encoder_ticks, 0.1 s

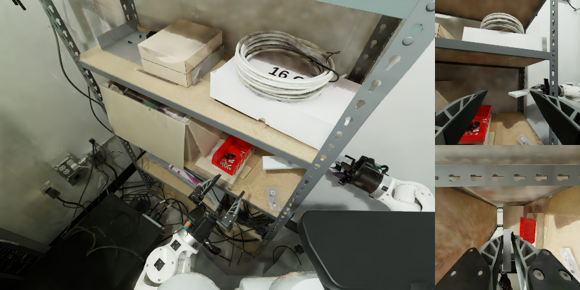R joints -102 -57 103 -101 129 58 -6, 425 -195 209, 61 79 1, 0 1 -100, 10. L joints 140 -65 -100 -129 -36 -23 -36, 301 129 248, 74 -63 26, -66 -75 5, 78. Camera 21 159 800, 61 1 -79, 1 -100 0
893,1397,3223,901,3515,2705,1981,10,3638,1309,913,585,1641,1792,1643,78

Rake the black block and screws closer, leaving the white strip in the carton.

950,1457,3165,902,3593,2718,1942,0,3633,1337,894,600,1592,1779,1593,78
